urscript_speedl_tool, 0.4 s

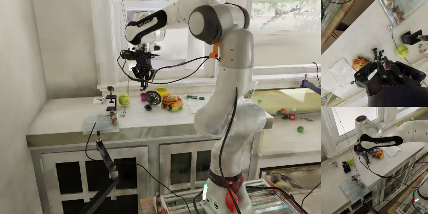R -80 386 1317, 2 100 3, -88 1 47, 20. Camera 523, 0 36 93, 100 0 0

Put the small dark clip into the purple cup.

speedl(in_tool([-0.098, 0.031, 0.003, -0.10, -0.36, -0.61]), a=5)
rq_move(255)
